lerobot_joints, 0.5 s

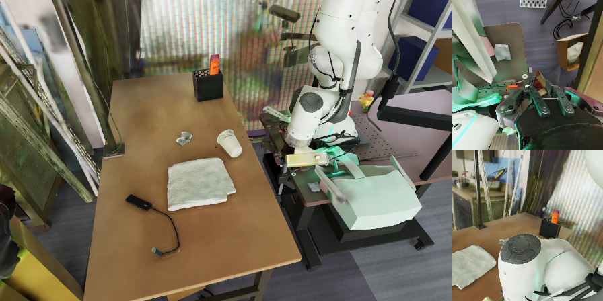R joints 65 1 -26 -168 -22 162 155, 232 186 -14, -1 -16 -99, 100 -7 0, 36. Camera 599 866 764, -13 -72 -69, -98 18 0
{"j1.pos": 65.2, "j2.pos": 1.5, "j3.pos": -25.8, "j4.pos": -167.7, "j5.pos": -21.6, "j6.pos": 162.0, "j7.pos": 155.1, "grip.pos": 41}

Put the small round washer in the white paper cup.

{"j1.pos": 66.7, "j2.pos": 6.4, "j3.pos": -25.4, "j4.pos": -170.2, "j5.pos": -25.6, "j6.pos": 169.3, "j7.pos": 156.8, "grip.pos": 41}
